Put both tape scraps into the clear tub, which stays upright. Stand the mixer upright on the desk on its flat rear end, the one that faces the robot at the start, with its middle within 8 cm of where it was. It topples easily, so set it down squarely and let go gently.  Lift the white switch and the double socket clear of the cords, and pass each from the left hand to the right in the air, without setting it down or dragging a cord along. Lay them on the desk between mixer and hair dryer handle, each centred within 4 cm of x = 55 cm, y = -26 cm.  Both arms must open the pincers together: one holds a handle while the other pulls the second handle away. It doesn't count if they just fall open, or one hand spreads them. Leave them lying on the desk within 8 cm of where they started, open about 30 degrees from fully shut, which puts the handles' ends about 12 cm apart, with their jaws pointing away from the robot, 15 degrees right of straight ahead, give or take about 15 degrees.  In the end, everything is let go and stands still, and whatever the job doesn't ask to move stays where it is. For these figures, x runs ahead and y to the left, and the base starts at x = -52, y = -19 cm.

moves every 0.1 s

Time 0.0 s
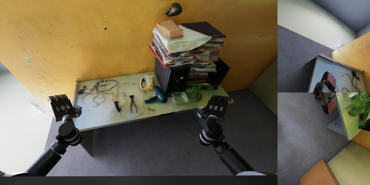C548 R626699378486563576599504514117e623653258 L374697377517563576598495482122e376652257 E500548

R484497482500492501500 L508492486498510497495 B500500501
R469493464500484502500 L516485472496520494495
R467494456500482503490 L515483465495522493500
R466494457501482503490 L515482466495523494500
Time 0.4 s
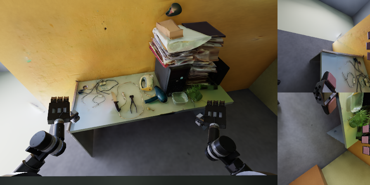C548 R613696364467562571593507536106e633654243 L381690366542565563588486456118e359651243 E500548

R466494457501482502492 L515482467495523494500
R466493457500482502490 L515483466495523493500
R466493457500483503491 L514482467495522493500
R466493457500483503490 L513482467495522494500
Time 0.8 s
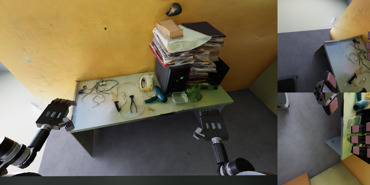C548 R599694348449560562582510557086e643651229 L388684353565563542569474433117e337641235 E500549

R466494457500482502491 L514482468496523494500
R466494458500482502489 L514482468495523495500
R466493458500482502492 L514482468495522495500
R466493458501482502490 L514481470496522494500
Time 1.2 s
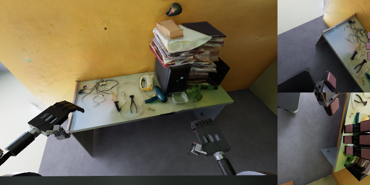C548 R582690328430557543560513579067e655644219 L398675337582557508535462414117e314619234 E500549

R474495467501486502491 L510486477496517495500
R482497476500490501489 L505489484497512497500
R483496479500491501500 L506490485498511497500
R483496479500491501500 L507489486498511497500
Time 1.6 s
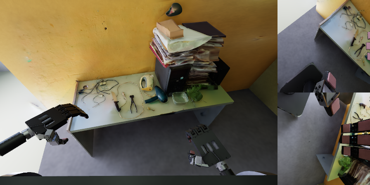C548 R573688317422555531545514588057e660641216 L402671328584552488514456411117e305606238 E500549

R491498488500495500491e501497491 L503493494499506498493
R498500497500499500491e497500493 L499497502500501500493
hold
hold
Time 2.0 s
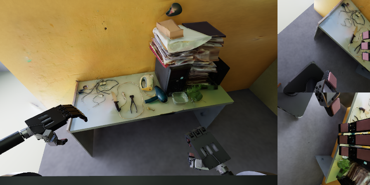C548 R571688315421555529543514589047e660640214 L402670328584552485511456411110e303603241 E500549

hold
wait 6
R500507500e500507500 L500507500e500508499
R500514500e500514500 L500514500e500515499
R500518500e500518500 L501518500e500518500
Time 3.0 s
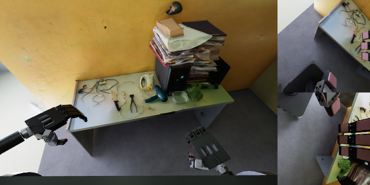C549 R574691309422555531545514588047e661643206 L405673326584552483509456411110e304606240 E500549

R501518500e500518500 L500517500e500517500
R500518500e500518500 L500518500e500517500
R500518500e500518500 L500518500e500518500
R500518500e500518500 L500518500e500518500
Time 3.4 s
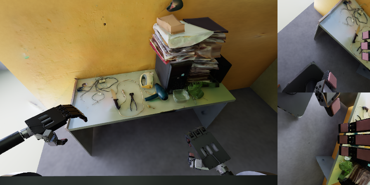C549 R573690312422554531545514588047e660642209 L404672328584552483509456411110e304605243 E500549

R500518500e500518500 L500518500e500518500
R500518500e500518500 L500518500e500517500
R500518500e500518500 L500518500e500517500
R500518500e500518500 L500518500e500518500
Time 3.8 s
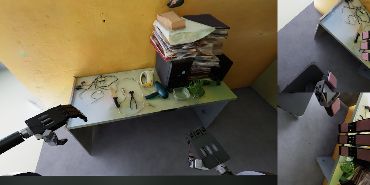C548 R573688314422555530544514589047e662640212 L404670329584552484510456411110e305603242 E500549

R500518500e500518500 L501518500e500518500
R500517500e500518500 L501518500e500518501
R500518500e500518500 L500518500e499517500
R500518500e500518500 L500518501e499517500
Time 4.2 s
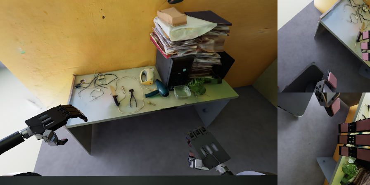C548 R570685314421554529543514589047e659637213 L401667327584552485511456411110e302600239 E500549

R501518500e500518500 L500518501e500517500
R500518500e500518499 L500518500e499518500
R500518500e500519500 L500518500e499517499
R500518500e500518500 L500518500e499517500
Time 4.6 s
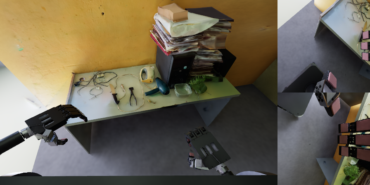C548 R574693314422554530544514589047e662645211 L405675328584552484510456411110e305608242 E500549

R500518500e500518500 L500518500e500517499
R500518500e500518500 L500518500e500518499
R500518500e500518500 L500518500e499517500
R500518500e500518500 L500518500e499517500
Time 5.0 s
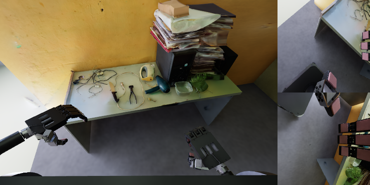C548 R570686313422555530544514589047e658638211 L401668328584552484510456411110e301601242 E500549

R500518500e500518500 L500517500e499517500
R500518500e500518500 L500518500e500518500
R500518500e500518499 L500518501e500518500
R500518500e500518499 L500518500e500518500
